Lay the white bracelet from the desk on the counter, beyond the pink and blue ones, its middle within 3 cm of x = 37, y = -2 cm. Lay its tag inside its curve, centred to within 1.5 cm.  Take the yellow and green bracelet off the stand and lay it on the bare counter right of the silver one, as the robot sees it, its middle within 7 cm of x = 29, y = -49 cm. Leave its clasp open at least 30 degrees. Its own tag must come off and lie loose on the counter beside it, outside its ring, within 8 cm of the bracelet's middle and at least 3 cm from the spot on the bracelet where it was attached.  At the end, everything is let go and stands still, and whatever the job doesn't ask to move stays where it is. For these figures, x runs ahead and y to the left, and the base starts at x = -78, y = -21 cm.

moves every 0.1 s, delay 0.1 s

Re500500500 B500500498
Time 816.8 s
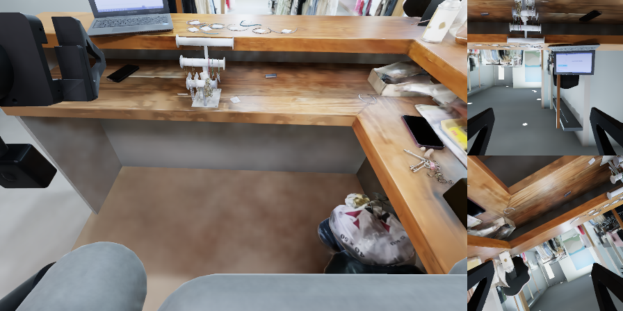C545 R576529319493560579413458525089e618562233 L450531317499537593400501499089e416570229

R501500501500500501500e500500501
R500500503499499502500e501500502
R500500505499498503500e502499504
R499498506499497504500e502499506
R499497507499497506500e502499507
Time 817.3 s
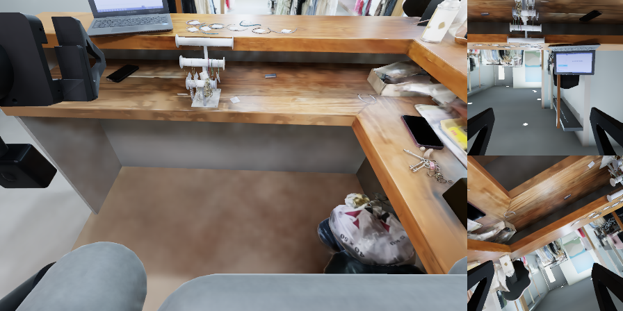C545 R576530320490562578414455525089e618562234 L450531317499537593400501499089e416570228

R499496507498496507500e502499508
R498497508498496507500e503498509
R498496510498496508500e503498510
R496497511497495509500e503498511
R496495511496494510500e503497512
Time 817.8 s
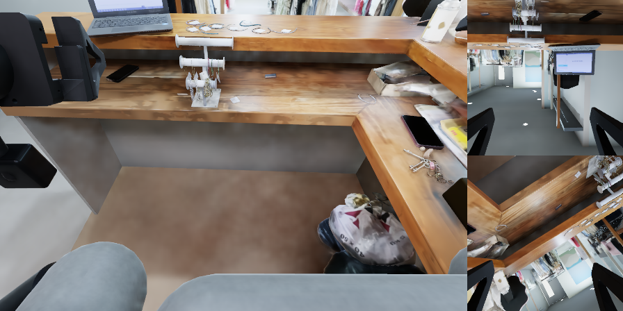C545 R575531325477565572419446522089e620561239 L450531317499537593400501499089e416570228

R496494512497494511500e503497513
R495495513497494511500e503496513
R494496513496494511500e503496514
R494495513495494511500e503495515
R492494513495493512500e503494516
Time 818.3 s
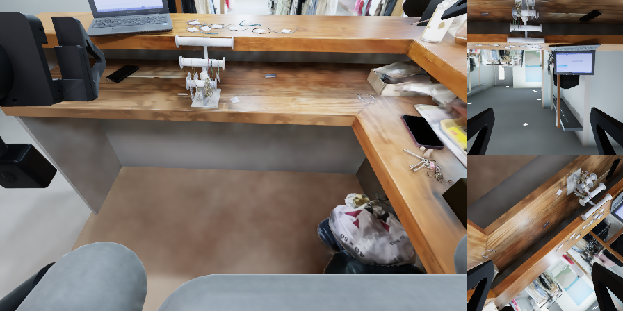C545 R572531332457566562428434521089e621559245 L450531317499537593400501499089e416570228

R492493514495493513500e503493516
R491494514494493513500e503493516
R490494514494494512500e502492516
R488494514493494512500e502491516
R488494514492494513500e502490516
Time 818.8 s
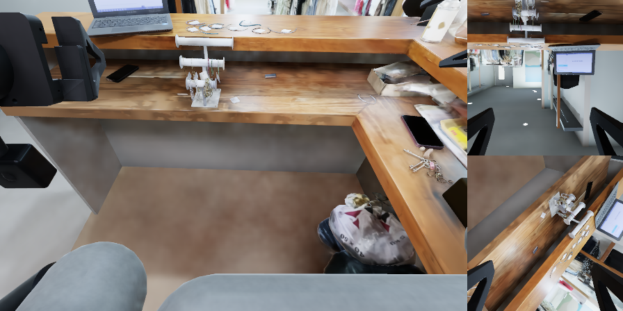C545 R567531340437562547441423523089e622556253 L450531317499537593400501499089e416570229

R488494514492494513500e501490515
R487495513492494513500e501489515
R486496512492494513500e500489514
R485497511491495512500e500488514
R484498510490495511500e499487513
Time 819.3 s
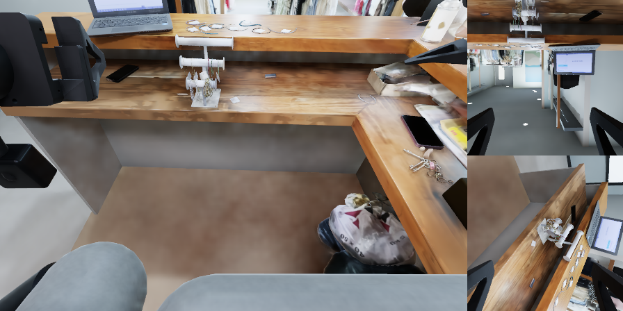C545 R560533346420553528457416533089e622551260 L450531317499537593400501499089e416570229

R484498509490495511500e499486513
R485500509490496510500e498486511
R484501507490496510500e498486510
R483502506489497509500e497486509
R484504504489498508500e497485508
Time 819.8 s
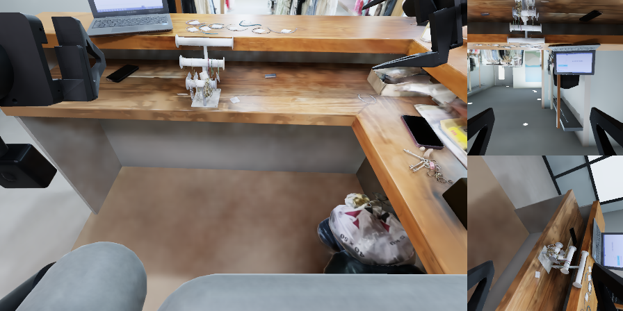C545 R551537350410542511468419550089e622545266 L450531317499537593400501499089e416570229

R484506503488498507500e497485507
R485509503487499507500e496485506
R486510502488500506500e496485505
R487510499488500505500e496484504
R488513498488500504500e496485503
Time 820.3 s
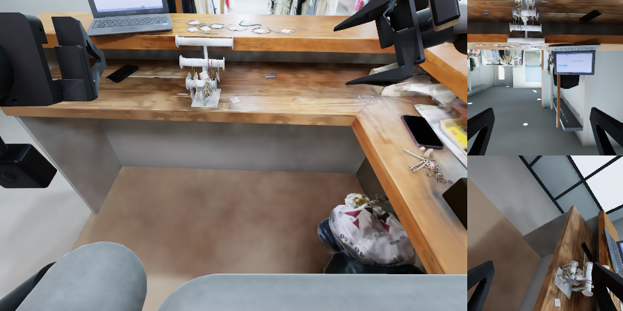C545 R542545349406533499475431567089e620538269 L450531317499537593400501499089e416570229

R490514497488501504500e496485502
R491515496488502503500e496485500
R492517494488502502500e496485499
R493517493489502501500e496486499
R495518492489503501500e496486498
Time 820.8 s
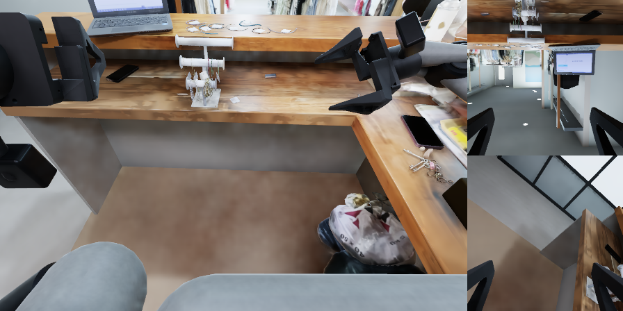C545 R538556345404528493479448583089e618531268 L450531317499537593400501499089e416570229

R497518491489503500500e496487497
R499520490490503499500e496488496
R500519490491504499500e496488495
R501519489491504499500e496489495
R503518489491504499500e496489495
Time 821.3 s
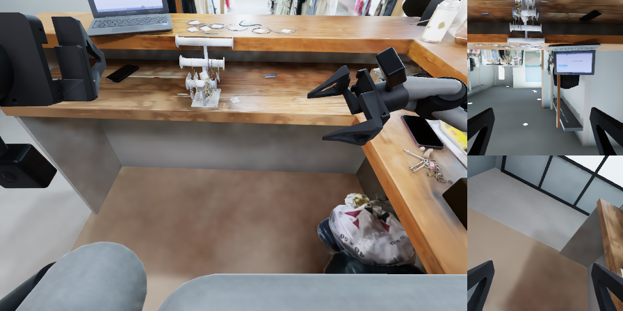C545 R537569338404528492483467593089e616526267 L450531317499537593400501499089e416570229

R505518489492504498500e497490494
R505517489493504498500e497491494
R505516489493504498500e497491494
R507515490494504498500e497492494
R506513491495504498500e498492494
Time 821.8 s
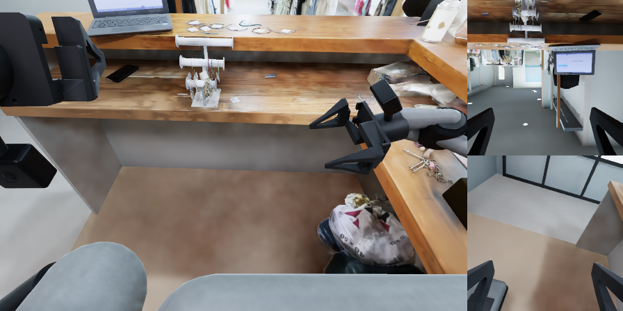C545 R539579331405530493487482598089e615522264 L450531317499537593400501499089e416570228

R506512491495504498500e498493495
R507511492496503498500e498494495
R507509494497503498500e498495496
R506507495497503498500e498495496
R504505496498502499500e499496497
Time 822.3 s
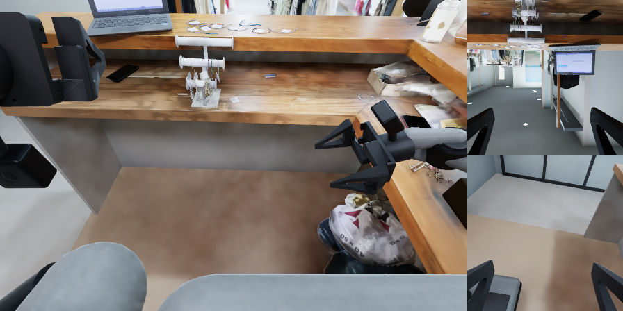C545 R542586325406533495491491599089e614519262 L450531317499537593400501499089e416570228

R504503499499502499500e499498498
R503502500e500498499
Re500499499
R501499502
R500499503
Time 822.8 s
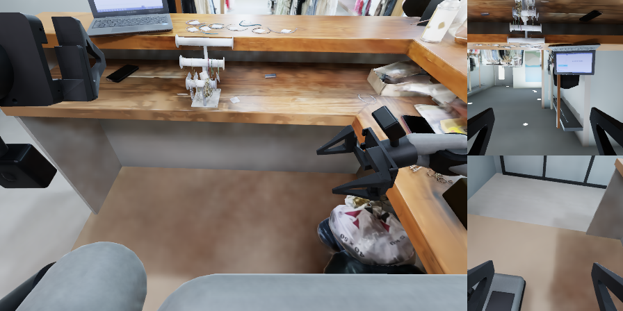C545 R543587324406534495492492599089e613518261 L450531317499537593400501499089e416570229

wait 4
B505501500
B510501500
B515502500
B518503500
B519504500
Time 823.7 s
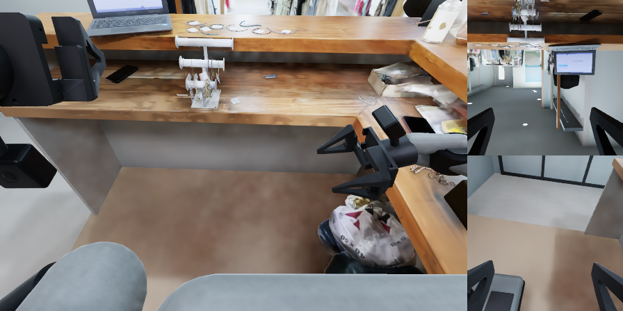C545 R543587326406534496493492599089e613518262 L450531318499537593400501499089e416570230

B519504500
B519504500
B518504500
B518504500
B518504500
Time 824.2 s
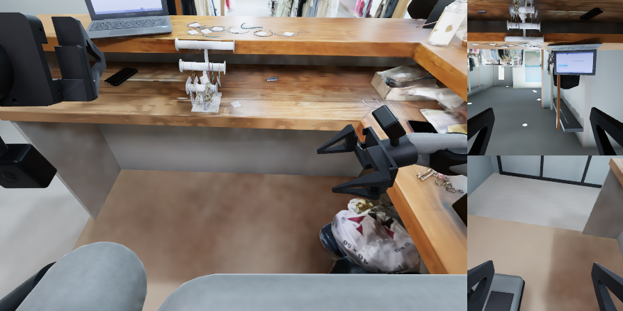C545 R546580325406534496493492599089e617512262 L453525317499537593400501499089e420563229

B518503500
B519503500
B519503500
B519504500
B519504500
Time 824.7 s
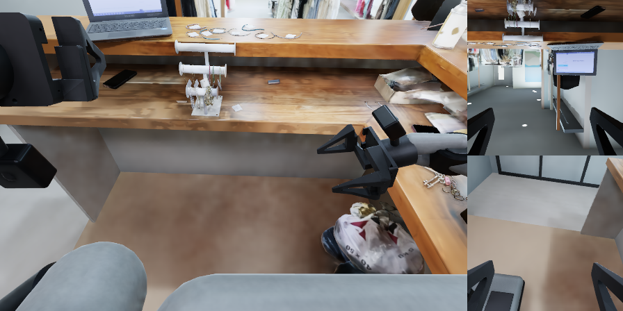C545 R544583327406534497494492600089e614515262 L452528321501537593400501500089e416566232

B519504500
B519504500
B518504500
B518504500
B518504500
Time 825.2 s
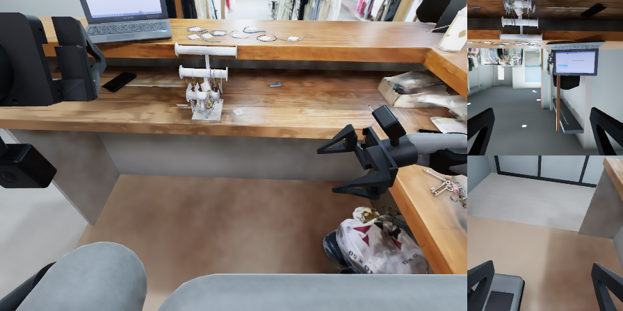C546 R544586323406534497494492600089e613518259 L451531317500537593400501500089e416569229

B519504500
B519503500
B519503500
B519503500
B518504500
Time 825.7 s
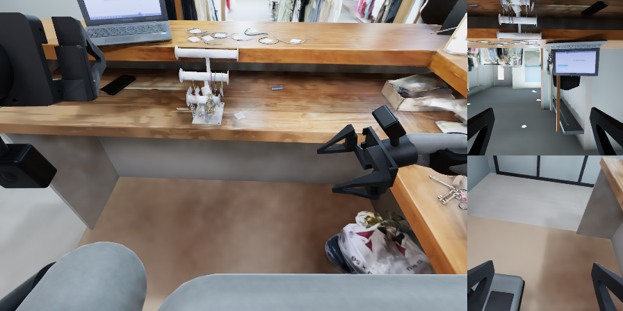C545 R541585325406534495492492599089e612517262 L449529317498537593400501498089e415568228

B518504500
B518504500
B519504500
B519504500
B519504500
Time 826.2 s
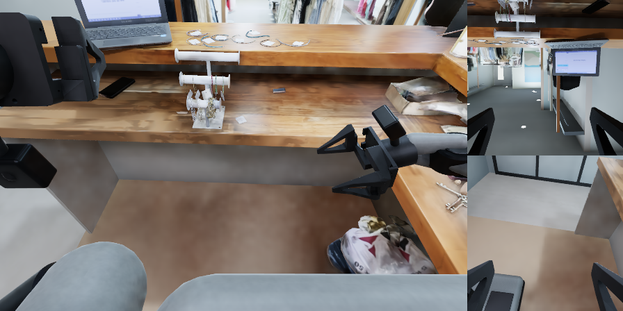C545 R544588323406534497494492599089e614520259 L451533316500537593400501499089e417571228

B519504500
B518504500
B518504500
B518504500
B519503500
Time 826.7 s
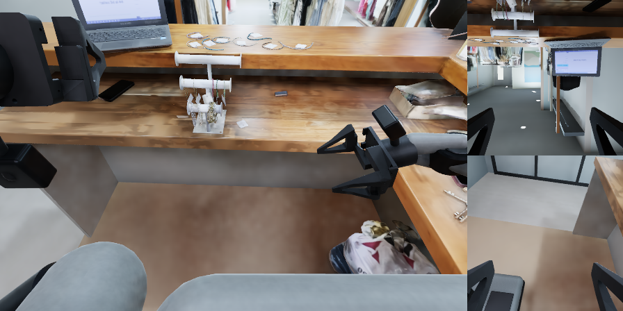C545 R545582324406534497494492600089e615514260 L452526318500537593400501500089e417565230

B519503500
B519503500
B519504500
B518504500
B518504500
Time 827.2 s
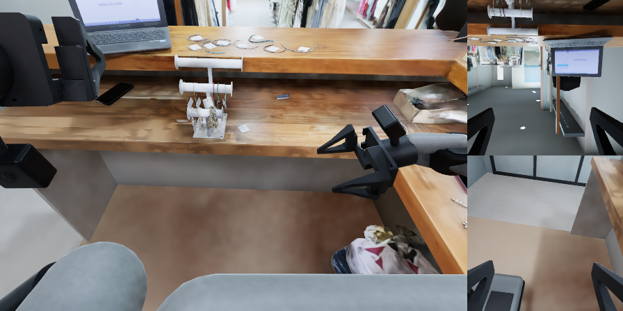C545 R543582325406534496493492599089e614514262 L451526317499537593400501498089e417565229

B518504500
B519504500
B519504500
B519504500
B519504500
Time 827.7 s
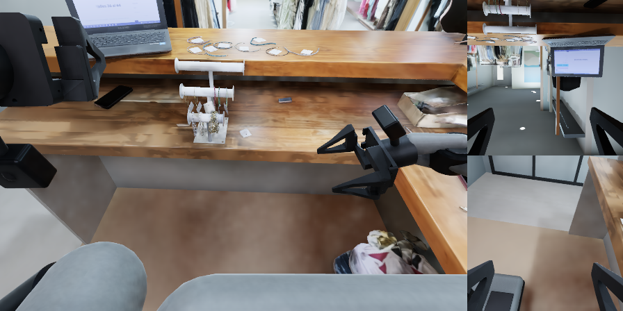C546 R545583325406534496493492599089e616515262 L453528317499537593400501498089e419566228

B518503500
B518503500
B518503500
B519504500
B519504500
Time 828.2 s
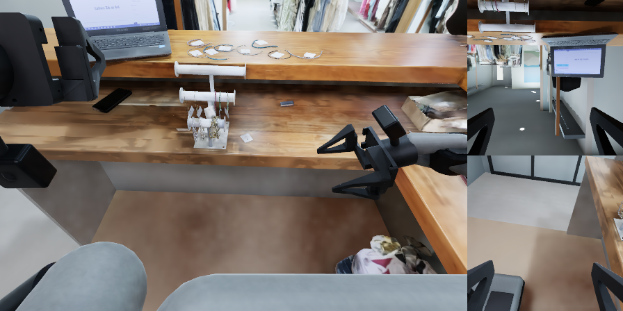C545 R548583322406534496493492599089e619515258 L456528315500537593400501499089e421566227

B519504500
B519504500
B518504500
B518504500
B518504500
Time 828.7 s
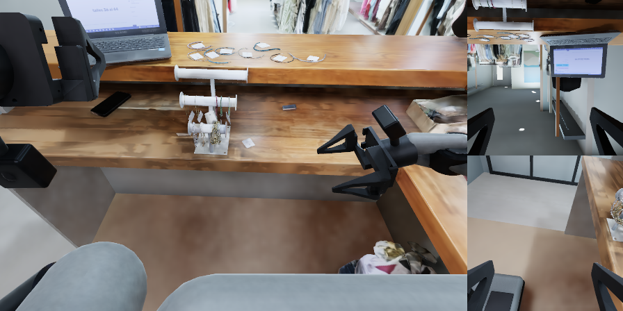C546 R546587323406534497494492600089e616518259 L453531317500537593400501500089e418569229

B519504500
B519504500
B519504500
B519504500
B519503500
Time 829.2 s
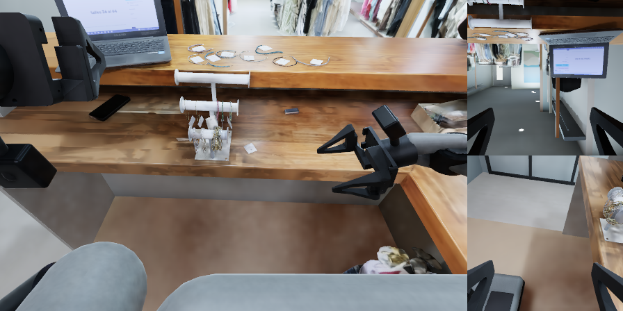C546 R544584327406534496493492599089e614516263 L451529319499537593400501499089e417567231

B518503500
B518503500
B518504500
B519504500
B519504500
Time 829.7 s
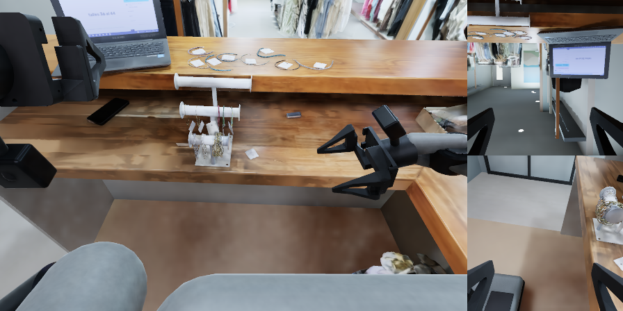C545 R543583324406534496493492599089e613515261 L451527317499537593400501499089e416566229

B519504500
B519504500
B518504500
B518504500
B518504500
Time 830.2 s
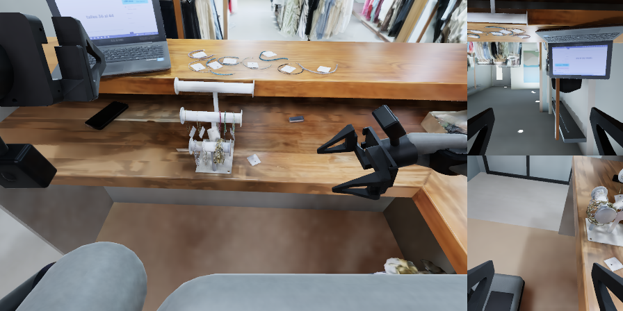C546 R542583328406534495492492599089e614514265 L450527320498537593400501498089e417566231

B519503500
B519503500
B519503500
B519504500
B518504500
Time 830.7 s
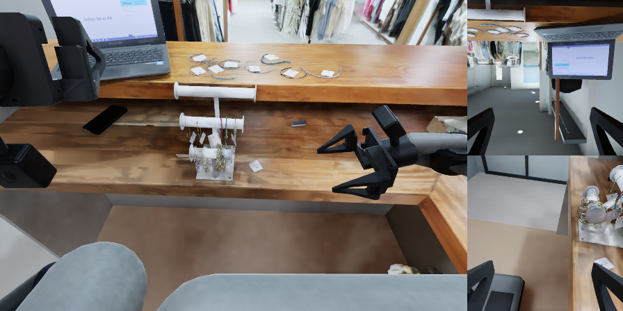C545 R542584322406534496493492599089e613516259 L450529315499537593400501498089e416567226

B518504500
B518504500
B519504500
B519504500
B519504500
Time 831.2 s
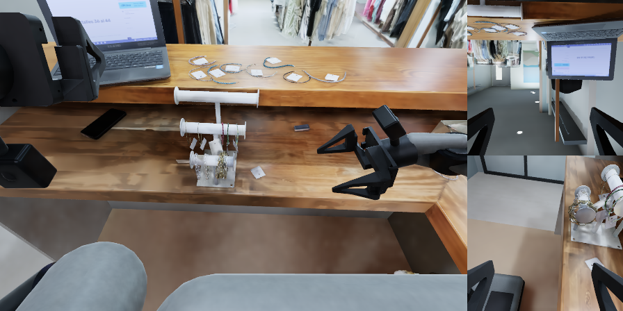C546 R542585324406534497494492600089e612516260 L450529318500537593400501500089e415567230

B519504500
B519504500
B519504500
B518503500
B518503500
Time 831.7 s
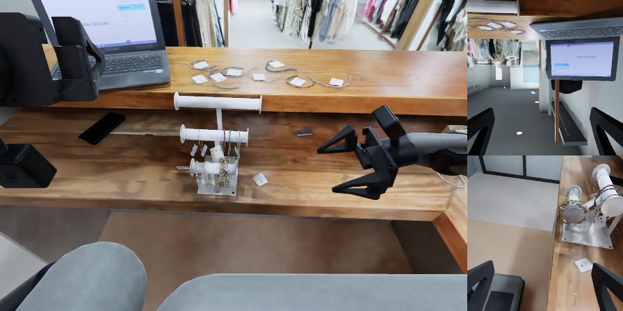C545 R545581323406534497494492599089e616512259 L453525316500537593400501499089e418564228

B518503500
B519504500
B519504500
B519504500
B519504500
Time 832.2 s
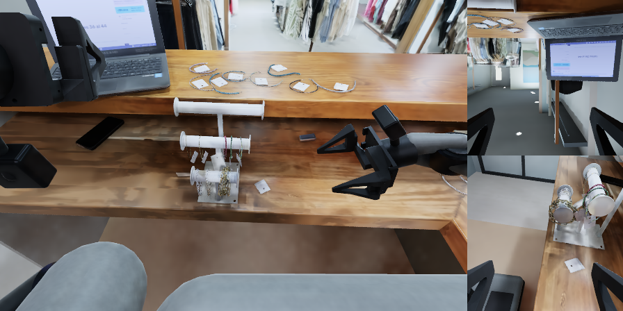C545 R544582325406534496493492599089e614514261 L451527317499537593400501499089e417565228

B518504500
B518504500
B518504500
B519504500
B519504500
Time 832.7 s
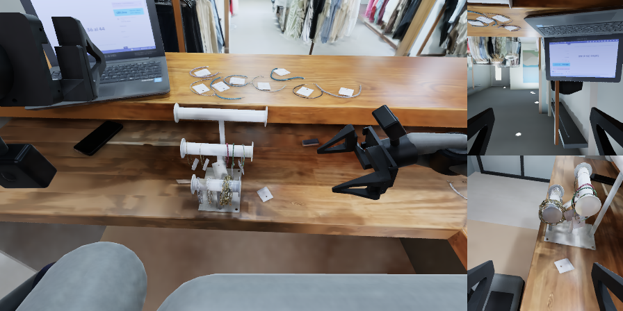C545 R544584326406534496493492599089e615515263 L451528318499537593400501498089e417566229

B519504500
B519503500
B519503500
B518503500
B513503500
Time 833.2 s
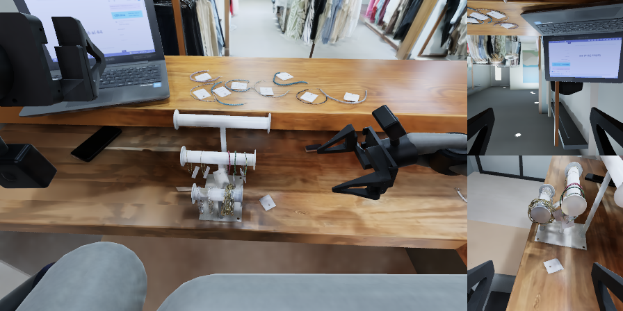C545 R544583325406534497494492600089e614515260 L452528319500537593400501500089e417566230

B508502500
hold
hold
hold
hold
R491510502501499503460
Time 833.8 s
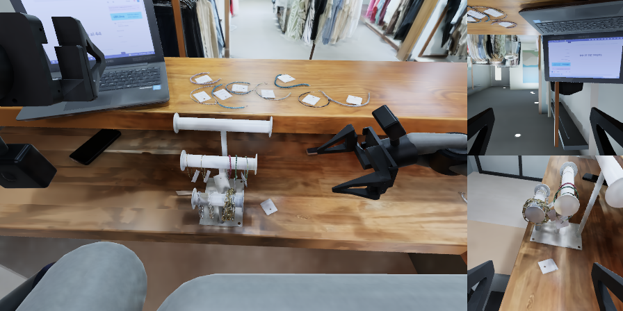C545 R543585323406534496493492599089e613519262 L450529316499537593400501499089e416567227

R483521505502498507460
R467537507502496512470
R458547508502495515490
R453541508501491514500
R453531507501488512500
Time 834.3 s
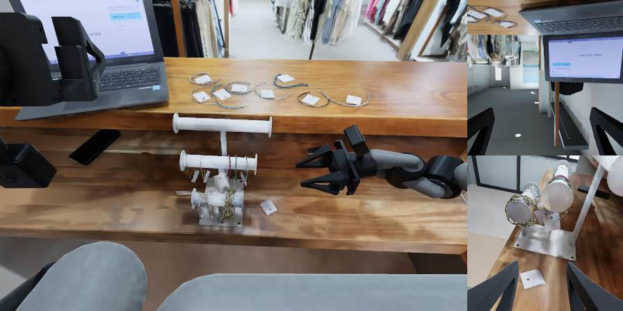C545 R529600330402517493491486599044e609535276 L450529316499537593400501499089e416567227

R457517508502486509500
R460510508502486508500
R468506505501489506500
R475504505500492505500
R487503501500495503500
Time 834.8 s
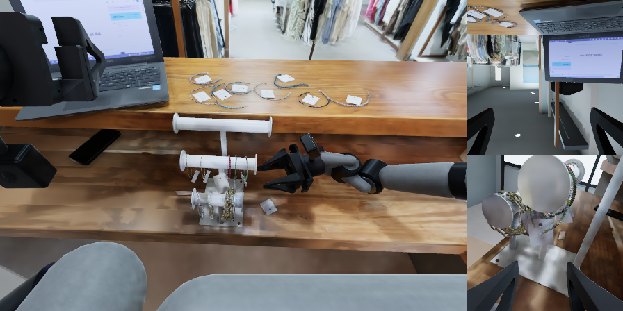C545 R512605335404508474473481594044e599553289 L450529316499537593400501499089e416567227

R495501499
R499501497
R500501498
R500501498
R500501498
R500501498
hold
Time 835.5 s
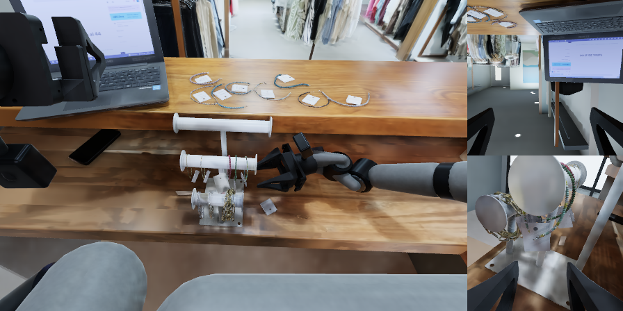C545 R511605335404506472471481594044e596555290 L450529316499537593400501499089e416567227

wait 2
R495500497
R489499494502500500500
R486500493
R483498491503499499500
R484496494503499499500
R485496495503499499500
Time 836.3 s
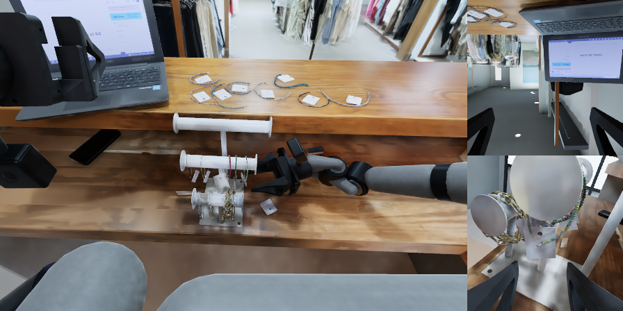C545 R506606332404507473472478594044e596555290 L450529316499537593400501499089e416567227

R491499497
R496500498
hold
hold
hold
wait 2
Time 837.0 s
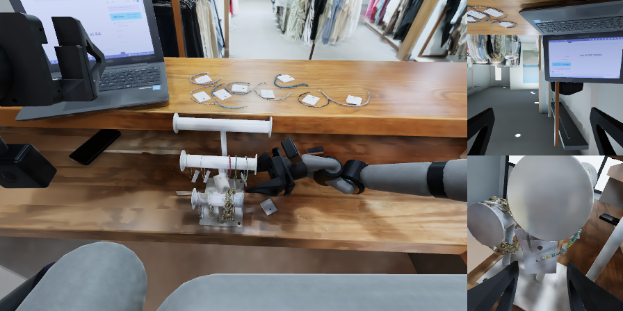C545 R504605332404508473472477593044e595554291 L450529316499537593400501499089e416567227

hold
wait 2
R497499498
R494497496499499500500
R496497497
R499498500
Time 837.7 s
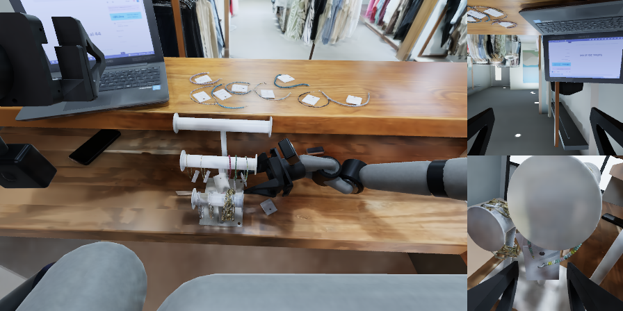C545 R503605330404509472471478593044e595554291 L450529316499537593400501499089e416567227

hold
hold
R499499501500500501495
R499500501500500500495
R500499500500500500492
R500499500500501500492
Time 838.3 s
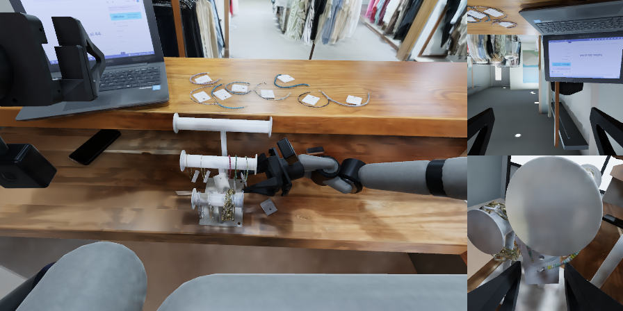C545 R502605330404508472471478593037e595553291 L450529316499537593400501499089e416567227

R501500501500501500492
R500500500500500500492
R500501500500500500492
R500500501500500500492
R501500500500500500495
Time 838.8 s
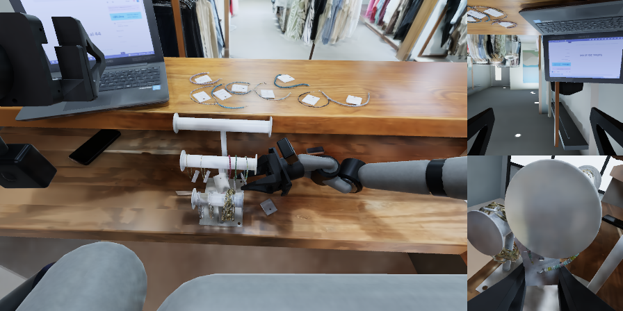C545 R502604330404508472471477593027e595553291 L450529316499537593400501499089e416567227

R501500500500501500495
R500500501500501500506
hold
hold
hold
